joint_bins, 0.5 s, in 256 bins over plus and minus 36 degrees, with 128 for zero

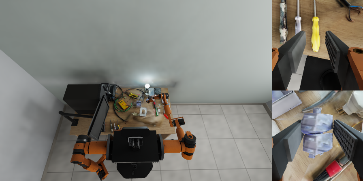R joints 141 -82 -109 -52 35 79 -45, 622 -180 80, 30 32 -90, 80 -60 5, 44. L joints 102 101 -36 -113 39 99 -53, 250 184 97, 41 9 -91, 22 -98 1, 30. Camera -101 5 1530, 52 -2 -86, -2 -100 1

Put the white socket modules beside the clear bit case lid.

126 129 127 135 129 119 127 53 128 128 128 128 128 128 128 112
